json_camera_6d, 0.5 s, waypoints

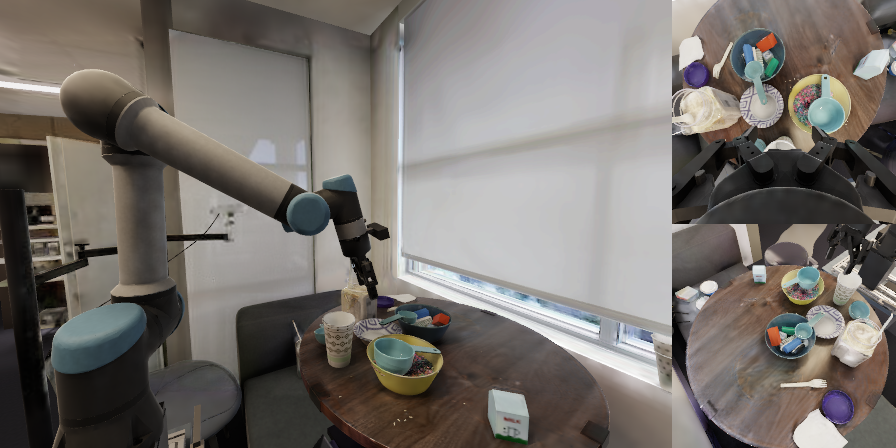R 84 172 684, 27 94 21, 20 16 -97, 85. Camera 430, -1 -100 -9
{"arm": {"position": [0.084, 0.172, 0.684], "rotation": [0.942, -0.305, 0.144, 0.200, 0.159, -0.967], "gripper": 0.085}}

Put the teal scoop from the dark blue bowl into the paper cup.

{"arm": {"position": [0.140, 0.276, 0.778], "rotation": [0.737, -0.539, 0.407, 0.520, 0.068, -0.852], "gripper": 0.085}}
